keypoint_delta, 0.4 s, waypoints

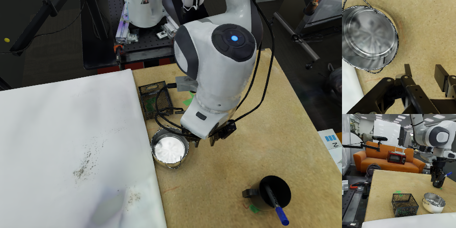R 95 582 221, 0 99 -11, 100 1 9, 40. Camera 701, 0 88 47, 100 0 0

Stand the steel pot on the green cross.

R461524513494502522502502530
